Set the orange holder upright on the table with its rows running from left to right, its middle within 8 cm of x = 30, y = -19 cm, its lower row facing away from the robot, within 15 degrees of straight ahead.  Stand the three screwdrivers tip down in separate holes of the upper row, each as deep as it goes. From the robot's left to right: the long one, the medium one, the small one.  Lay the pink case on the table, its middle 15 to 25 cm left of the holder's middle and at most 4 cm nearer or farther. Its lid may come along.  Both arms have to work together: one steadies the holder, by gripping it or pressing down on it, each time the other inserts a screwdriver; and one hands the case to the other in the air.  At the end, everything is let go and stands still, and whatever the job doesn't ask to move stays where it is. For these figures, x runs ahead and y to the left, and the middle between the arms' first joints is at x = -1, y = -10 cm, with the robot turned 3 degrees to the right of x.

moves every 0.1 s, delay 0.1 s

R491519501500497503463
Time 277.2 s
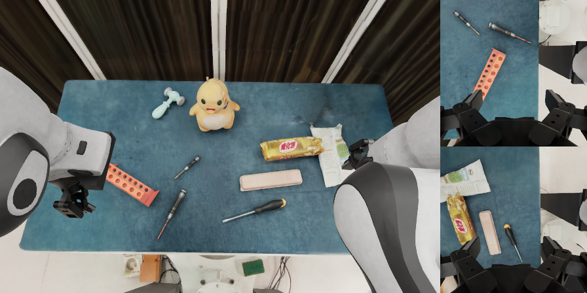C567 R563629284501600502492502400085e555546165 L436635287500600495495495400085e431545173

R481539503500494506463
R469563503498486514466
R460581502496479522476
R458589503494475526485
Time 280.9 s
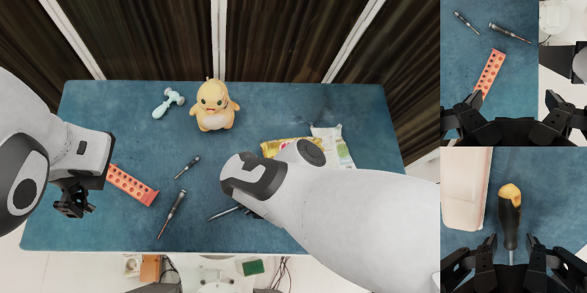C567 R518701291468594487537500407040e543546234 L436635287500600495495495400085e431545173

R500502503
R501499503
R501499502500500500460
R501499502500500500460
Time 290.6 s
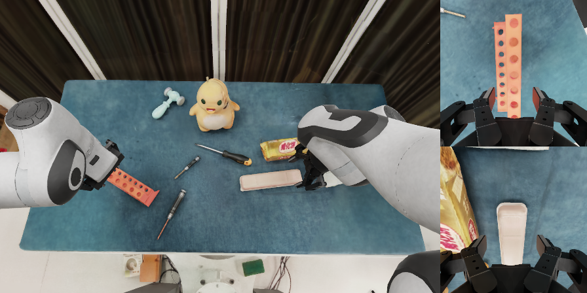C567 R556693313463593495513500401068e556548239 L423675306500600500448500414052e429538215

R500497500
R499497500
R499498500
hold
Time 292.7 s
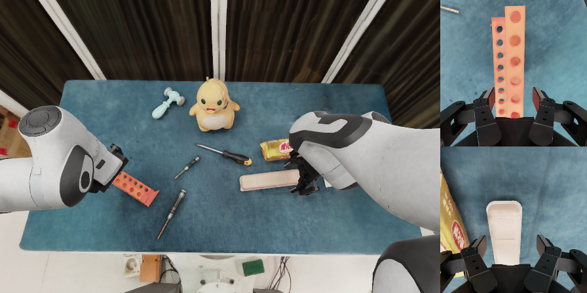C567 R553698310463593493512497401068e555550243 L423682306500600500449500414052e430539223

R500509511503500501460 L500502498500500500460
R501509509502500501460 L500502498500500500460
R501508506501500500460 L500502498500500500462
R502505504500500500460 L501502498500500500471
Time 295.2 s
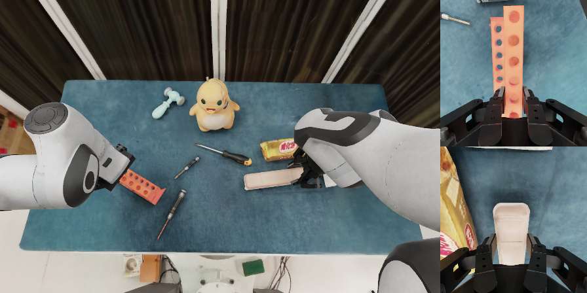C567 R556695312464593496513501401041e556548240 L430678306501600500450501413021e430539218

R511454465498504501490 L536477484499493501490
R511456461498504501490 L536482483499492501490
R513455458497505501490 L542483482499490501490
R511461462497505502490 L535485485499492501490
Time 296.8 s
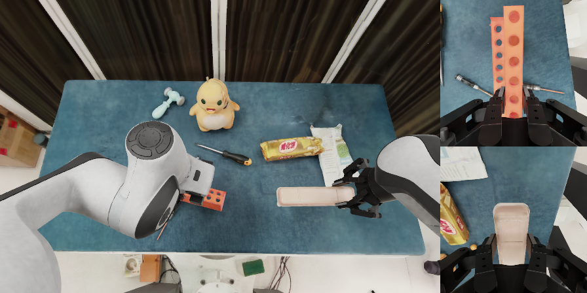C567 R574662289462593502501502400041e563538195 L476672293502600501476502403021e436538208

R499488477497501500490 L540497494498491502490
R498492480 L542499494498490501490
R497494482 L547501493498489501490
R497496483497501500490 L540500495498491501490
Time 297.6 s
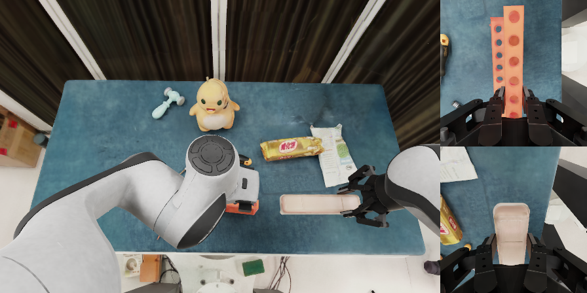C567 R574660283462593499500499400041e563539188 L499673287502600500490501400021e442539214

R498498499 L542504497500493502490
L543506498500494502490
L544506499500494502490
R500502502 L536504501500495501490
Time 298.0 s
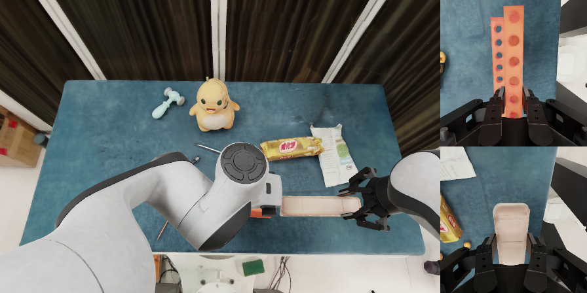C567 R573659282462593500500500400041e562539185 L510675284501600499495499400021e445540219

R501502502 L533505502500496501490
R501502502 L528505503501497501490
R502502502 L526505503
R502502502 L524504502
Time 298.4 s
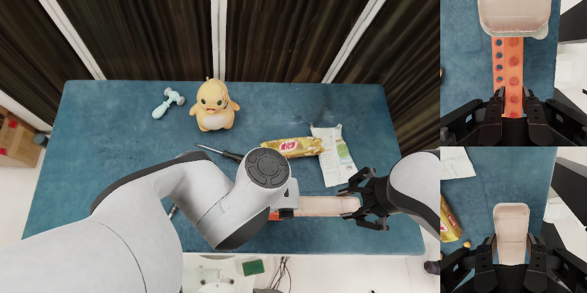C567 R573659282462592500500500400041e563539185 L519677283501600499498499400021e449541224

R502501502 L519505502
R501501502 L515506504
R501500502 L511506505
R502500503 L509504505
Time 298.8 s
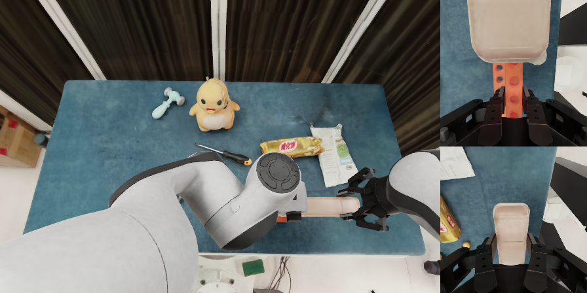C567 R573659282462592500500500400041e563539186 L523680282501600499498499400021e451543227

R501499503 L508501505
R501499502 L507498506
L507496506
L507495506
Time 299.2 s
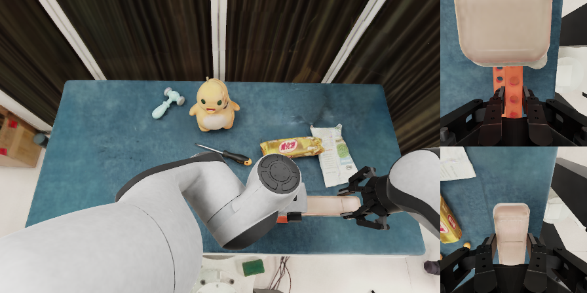C567 R574659283462593500500500400041e563539186 L523682282501600498498498400021e452543229

L506496504
L503498502
L500502500
L497505500
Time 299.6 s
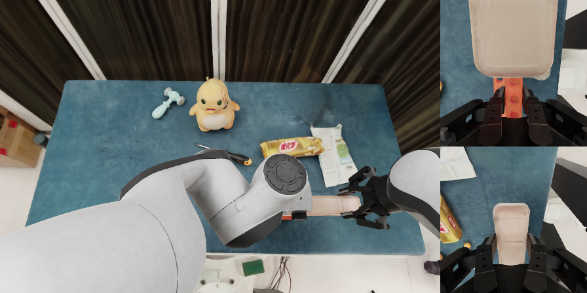C567 R574659283462593500500500400041e563539186 L526681283501600501499501400021e452544229

L497507500
L497507500
L498505501
L498503501
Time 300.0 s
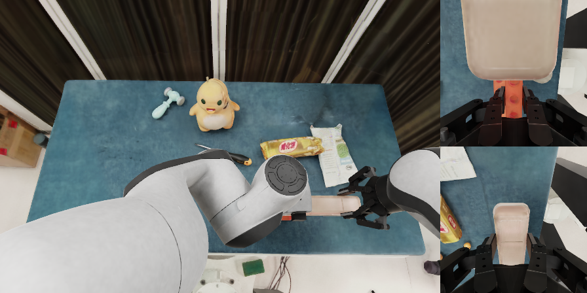C567 R574659283462593500500500400041e563539186 L525682283500600500499500400021e453544231

L498502501
L498502501
L498502501
L498502501
L498502501
L498502501
L498502501
L498502500
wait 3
L499501499500501500519
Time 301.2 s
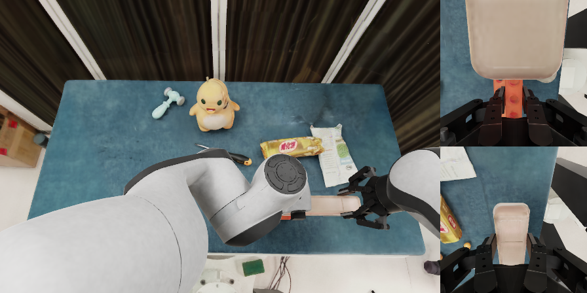C567 R574659283462593500500500400041e563539186 L525682283500600500500500400021e453544231

L499501499500501500519
L499501499500501500519
L500500499500500500510
L501498499
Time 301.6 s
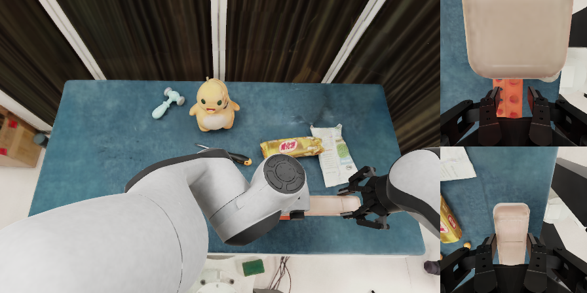C567 R574659283462593500500500400041e563539186 L524683283500600499500499400039e453544232

L502496500
L502496500
L501496500
L500496500
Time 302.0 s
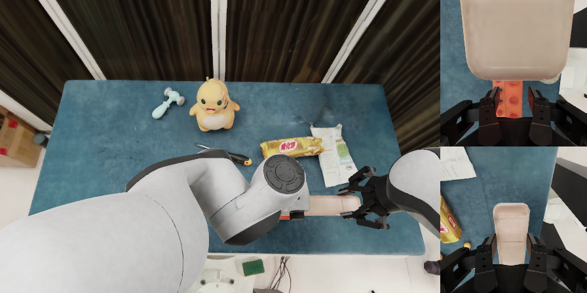C567 R574659283462593500500500400041e563539186 L525683283500600500500500400040e453544232

L500497500
L500497500
L500497500
L500482499500500492540
L501467499500500484540
L499452498500500478540
L492442499502500476532
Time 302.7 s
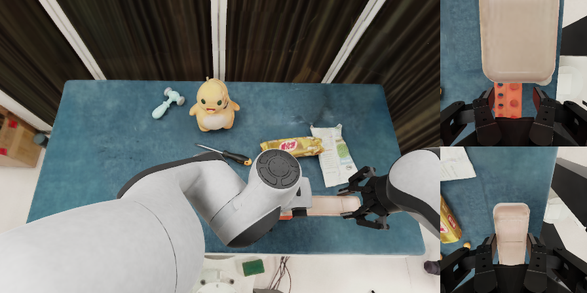C567 R574659283462593500500500400041e563539186 L528678283510599498500498400057e451543228

R486500500 L487445498503500483523
R472500500 L486452496504500491514
R459500500 L488470494502501497505
R451499501 L491485492
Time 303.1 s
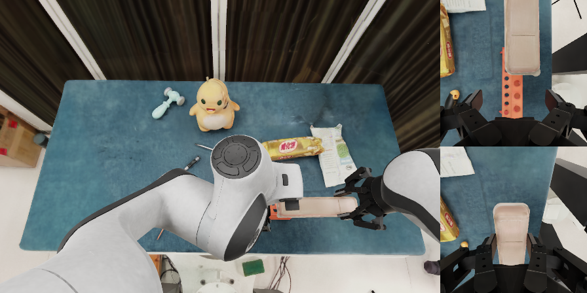C567 R570659282463593498502499400041e562539186 L528662285527596501500501400085e445539214

R451498502501503501490 L493497492
R455498502502504501490 L494503493497500501500
R463498502502504501490 L495505493497500501500
R469498501501505501490 L496503495
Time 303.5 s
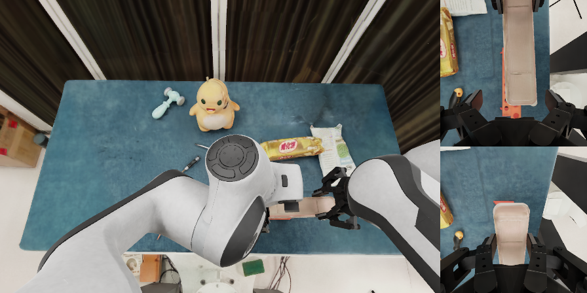C567 R557660282463593498503499400041e561540183 L526660284527596501499502400085e443538209

R479497502501505501490 L498501498
R487497502501504502490
R492497503501504502490 L500499500500500500460
R494498503501504502490 L501499500500500499460
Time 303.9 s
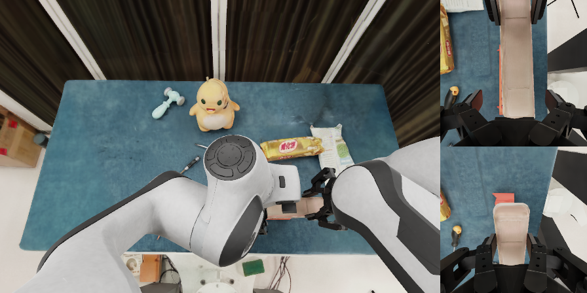C567 R552660282464593498503499400041e561540181 L525661283527596500499500400083e443538209

R494498503501504502490 L501498500500500499460
R494498503501504502490 L500498500500500500460
R495498502501503501490 L500499500500500500460
R496499502 L500499500500500500460
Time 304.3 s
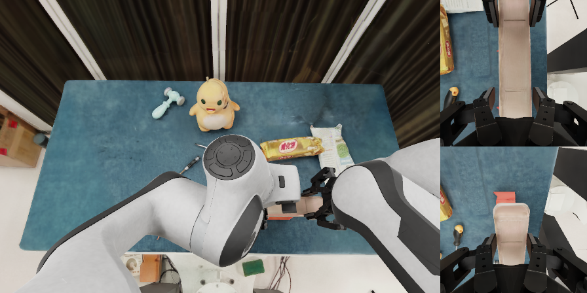C567 R552659283463593499501500400041e561540181 L526660283528596499499500400047e443538209

R498499501 L500500501500500500460
R498500500 L500500500500500500460
L501500500500500500460
L501500500500499500460
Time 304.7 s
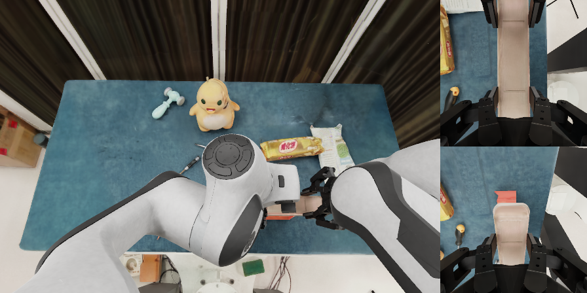C567 R551659283463593500500500400041e561540181 L525660283528596499499500400041e443538209

hold
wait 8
R499499500500500501535
R499499500500500501535
R499499500500500501535
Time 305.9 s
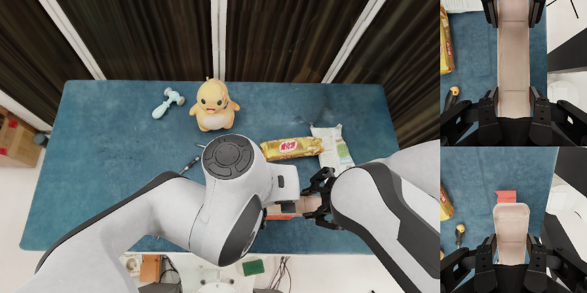C567 R551659283462593501499500400045e562540181 L525660283528596500499500400041e443538209

R502500500499500499528
R504501499499499499519
R505502499499499499510
R505502499
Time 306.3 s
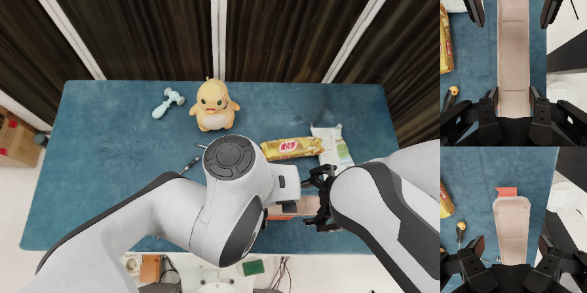C567 R550659283461592501499501400076e562540180 L526660282528596500500499400041e443538209

R505502499
R505502499
R505502499
R504502499
R503502499
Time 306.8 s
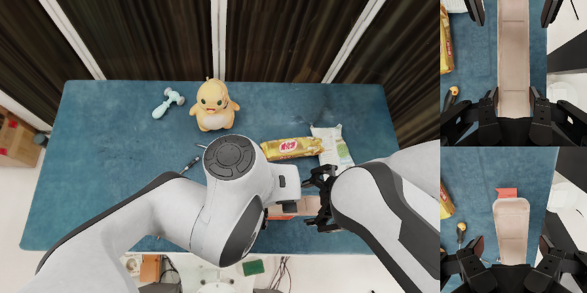C567 R550659283462592501499501400076e562540180 L526660283528596500500499400041e443538209

R502501499
hold
L485503501
L470504501
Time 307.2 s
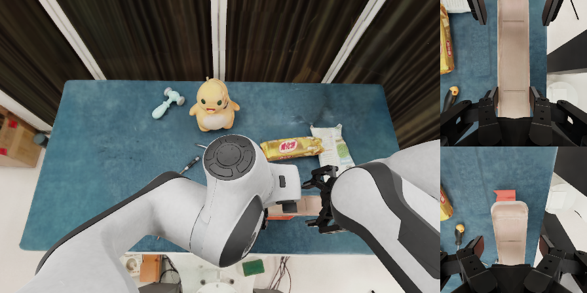C567 R551659282462593500499500400076e562540181 L526660283528596500500500400041e443538209

L464505501
R500499502 L454506501500501500490
R500499502 L449505499500502500490
L446505498500503500490
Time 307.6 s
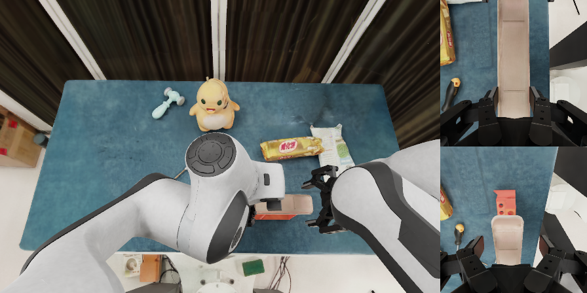C567 R551659283462593500500500400076e562540181 L517662284527596500498500400041e441538207

L458503496
R499510500500500507476 L461503495499510499490
R498521500500500514476 L462504495498517499490
R497533500500501520480 L462505497497523499490
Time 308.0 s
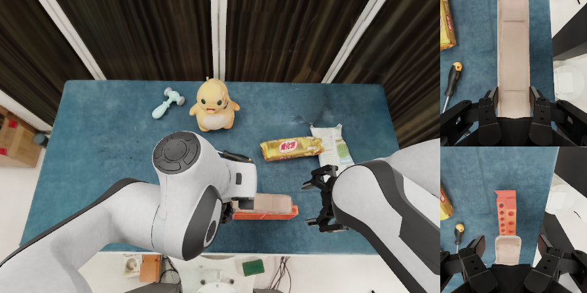C567 R551660283460592500501500400068e562540183 L505664286526597500491502400041e438538205

R496541501499501522489 L462506499497525499490
R497542502499501515500 L465508500498527499490
R497538504499501508500 L468509501498528500490
R496526506 L471512503498528500490
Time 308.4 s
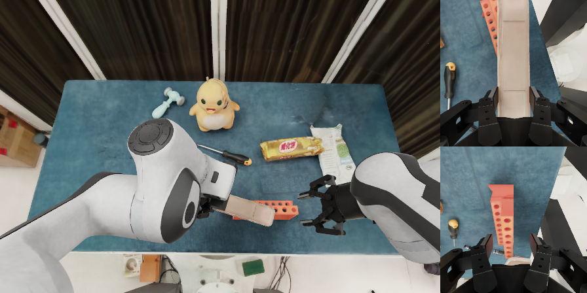C567 R552670281443582500500500400052e565538194 L495665287526596493467502406041e437538206

R496515508 L474514505497528500490
R496507508 L479516508496528500490
R497502508 L482517511496529500490
R497501506502502500500 L487520514496529500490
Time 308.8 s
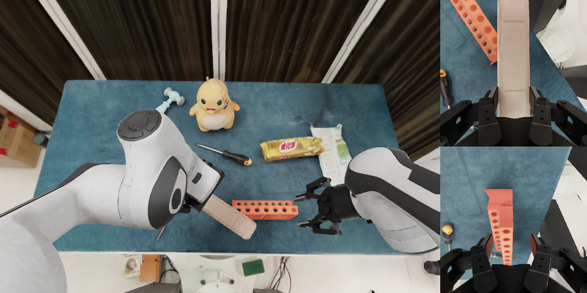C567 R551674281442582497502498400052e565538203 L488668289522597487441503419041e436538209

R497501505502502500500 L490522516496529500490
R498502503 L494524516496528500490
R498502502 L497525516495528501490
R499502500 L500526516495528501490
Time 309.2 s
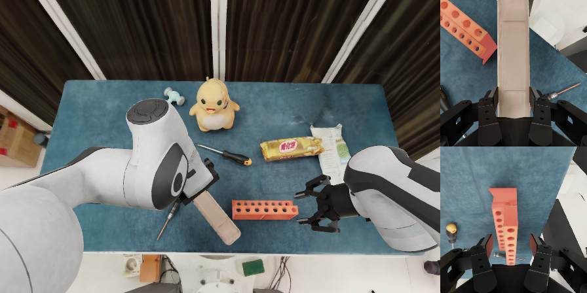C567 R551674283442582499501500400052e565538203 L485673293517597482420502440041e439539219

R500502498 L502527516495529501490
R500501498 L504529515495529500490
R500501498 L506531514495528500490
L508534512496528500490
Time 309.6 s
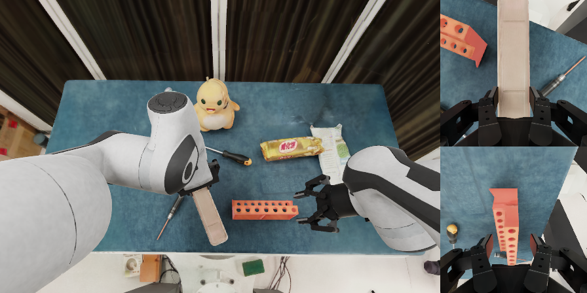C567 R551675283442582500500500400052e565538204 L485680297509597478406501465041e442542229

L510536511496528500490
L509529507496520500490
L508528506497516500490
L506526506498513500490
